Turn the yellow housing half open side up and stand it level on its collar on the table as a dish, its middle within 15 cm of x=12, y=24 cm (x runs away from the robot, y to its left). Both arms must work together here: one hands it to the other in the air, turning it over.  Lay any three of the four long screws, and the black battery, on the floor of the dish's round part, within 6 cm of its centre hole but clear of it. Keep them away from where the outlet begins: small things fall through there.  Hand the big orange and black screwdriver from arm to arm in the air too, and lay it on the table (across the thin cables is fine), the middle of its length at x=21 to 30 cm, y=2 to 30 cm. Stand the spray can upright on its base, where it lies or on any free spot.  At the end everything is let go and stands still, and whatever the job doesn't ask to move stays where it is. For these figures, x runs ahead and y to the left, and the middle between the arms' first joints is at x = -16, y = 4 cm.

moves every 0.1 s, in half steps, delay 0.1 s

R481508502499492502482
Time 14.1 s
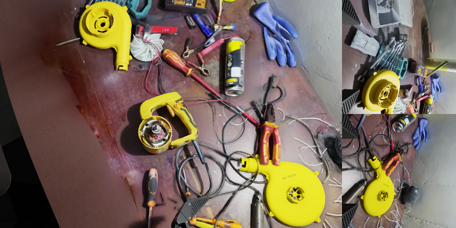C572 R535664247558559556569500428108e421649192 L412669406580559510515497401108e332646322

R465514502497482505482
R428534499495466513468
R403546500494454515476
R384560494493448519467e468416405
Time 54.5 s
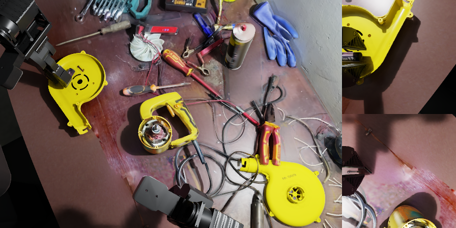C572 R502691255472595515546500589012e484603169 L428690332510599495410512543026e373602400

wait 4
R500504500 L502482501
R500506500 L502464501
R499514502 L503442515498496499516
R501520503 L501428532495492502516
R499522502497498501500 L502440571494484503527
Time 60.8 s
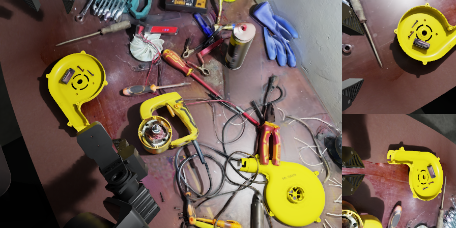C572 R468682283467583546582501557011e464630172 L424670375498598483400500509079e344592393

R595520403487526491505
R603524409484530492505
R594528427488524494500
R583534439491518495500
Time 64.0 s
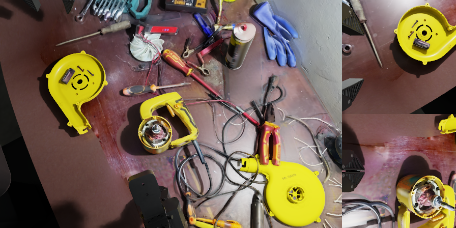C572 R491690261482589542592501539002e456622163 L424670375498598483400500509079e344592393

R394462574513474509499
R399470587513474509499
R411474594512474506499
R430478610513476505499
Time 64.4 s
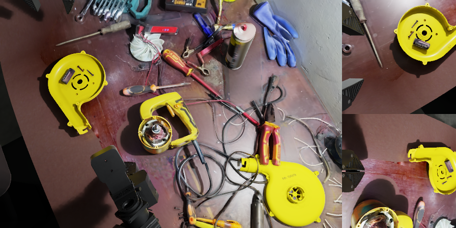C572 R472684276469584544585503553002e460626168 L424670375498598483400500509079e344592393

R445482624512480504499
R454486632511482506499
R455486634511480506499
R458490634509482505499
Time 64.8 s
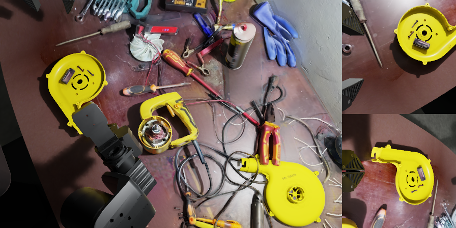C572 R460682299460580545577502564002e471639187 L424670375498598483400500509079e344592393

R458490634510482503499
R457500626510484503499
R456512619507486504499
R464528592504492502499
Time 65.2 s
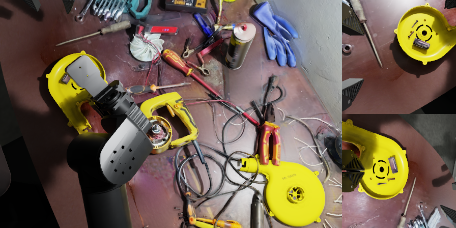C572 R452682325452576545569501572002e475647212 L424670375498598483400500509079e344592393

R471538568
R483534534
R491520513
R501508503
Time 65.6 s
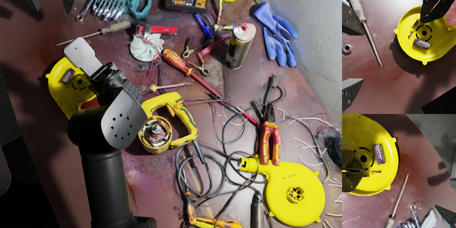C572 R447688336451575544567500574002e473650223 L424670375498598483400500509079e344592393

hold
R499500502502500501514
R499500502502500501510
R500500500499500502507
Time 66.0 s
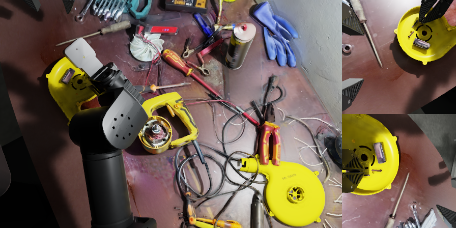C572 R447689337451575545567500574006e473650223 L424670375498598483400500509079e344592393

hold
hold
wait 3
R502484496500500500505
R504466493500500500505
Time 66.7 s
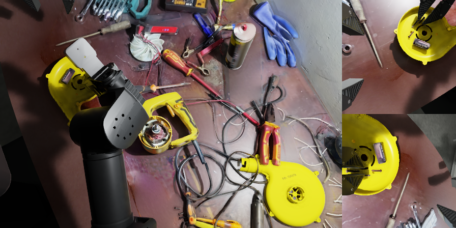C572 R447689336450575544567501574011e473650222 L424670375498598483400500509079e344592393

R511444470504502500526
R519432447505506503524
R526442414508510506539
R528454398512512508528
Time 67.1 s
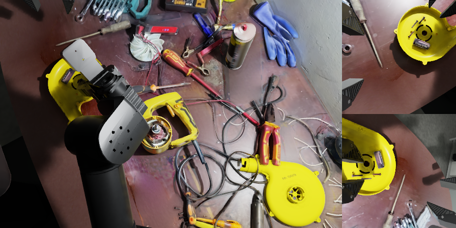C572 R449677329450572548569500572036e474648215 L424670375498598483400500509079e344592393

R531470388509514509529
R529472391509514509518
R523482417505512507511
R517490441503510504500
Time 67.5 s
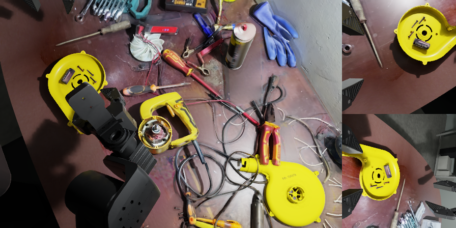C572 R455670309450565557575499566068e467644191 L424670375498598483400500509079e344592393

R506494471
R502500488
hold
hold
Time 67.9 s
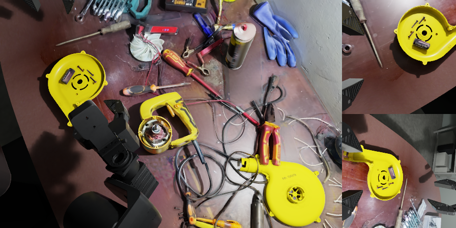C572 R456669304451564559577500564070e462642184 L424670375498598483400500509079e344592393

hold
hold
hold
hold
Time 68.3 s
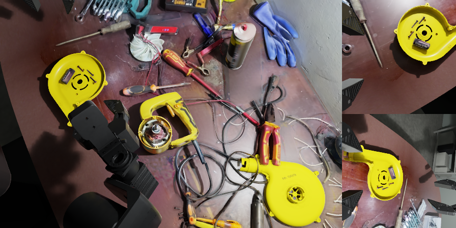C572 R456669303451564559577500564070e462642184 L424670375498598483400500509079e344592393

hold
hold
hold
hold
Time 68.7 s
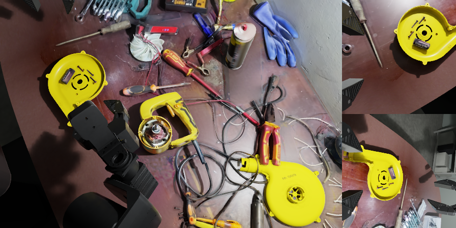C572 R456669303451564559577499564070e462642184 L424670375498598483400500509079e344592393

hold
hold
hold
hold
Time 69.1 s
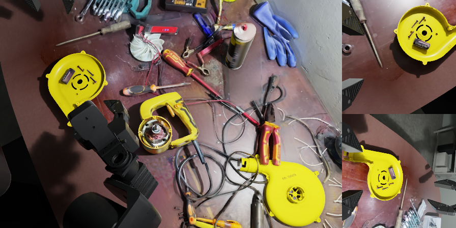C572 R456669303451564559577499564070e462642184 L424670375498598483400500509079e344592393

done
